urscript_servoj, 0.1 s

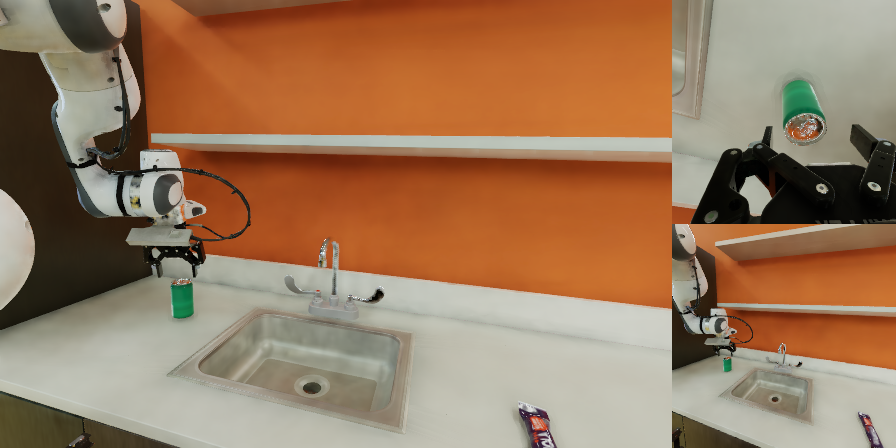R joints 25 28 -3 -113 2 157 -3, 630 266 236, 24 10 -97, -38 92 1, 87. Camera -90 -372 538, 95 26 -16, 27 -96 3
servoj([0.4421, 0.4943, -0.0458, -1.9675, 0.0292, 2.7335, -0.0503])
rq_move(3)

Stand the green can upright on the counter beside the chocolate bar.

servoj([0.4367, 0.5084, -0.0399, -1.9615, 0.0309, 2.7427, -0.0521])
rq_move(0)
